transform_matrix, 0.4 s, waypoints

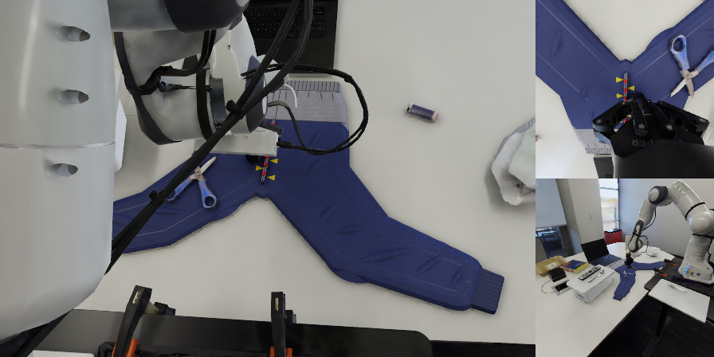R 547 -15 32, 0 1 -100, 6 100 1, 12. Camera 4 -199 850, 51 16 -85, 9 -99 -13
matrix: -0.998 0.056 -0.002 0.547 0.056 0.998 0.006 -0.015 0.002 0.006 -1.000 0.032; gripper: 0.012

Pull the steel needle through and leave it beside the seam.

matrix: -0.998 0.056 0.001 0.550 0.056 0.998 0.007 -0.015 0.000 0.007 -1.000 0.077; gripper: 0.041
